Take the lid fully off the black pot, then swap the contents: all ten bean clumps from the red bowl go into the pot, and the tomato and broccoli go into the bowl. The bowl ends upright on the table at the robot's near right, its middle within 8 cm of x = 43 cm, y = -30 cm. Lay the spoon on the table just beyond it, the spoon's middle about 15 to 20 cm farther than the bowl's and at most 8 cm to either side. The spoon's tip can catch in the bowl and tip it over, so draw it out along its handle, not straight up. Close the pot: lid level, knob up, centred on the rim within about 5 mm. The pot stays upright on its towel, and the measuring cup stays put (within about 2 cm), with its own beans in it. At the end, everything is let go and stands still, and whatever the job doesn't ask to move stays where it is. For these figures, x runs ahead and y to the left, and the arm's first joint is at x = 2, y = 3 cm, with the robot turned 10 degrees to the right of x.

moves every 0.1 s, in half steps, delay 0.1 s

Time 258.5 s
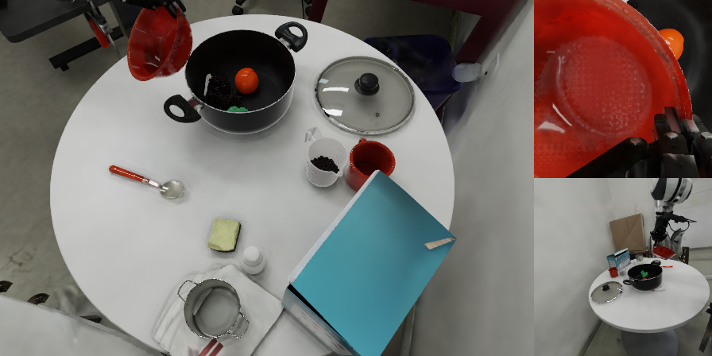C563 R458607382527595513588470537004e396471455

R355578465466494565495
R363586467467494557495
R381604469471494549495
R399620472473494543495
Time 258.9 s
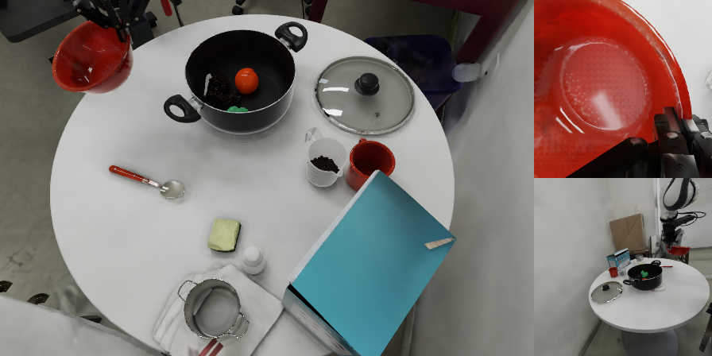C563 R432616376488599497589512543004e400472454

R434642478479494532495
R462658485485496522495
R490664490490496512495
R508664488492498508495
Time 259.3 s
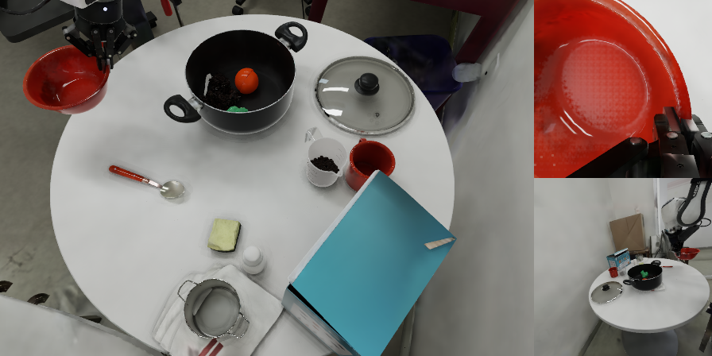C563 R418633374470594486583533544004e408480446

R516644488494498504495
R520622488
R518598490
R516580490
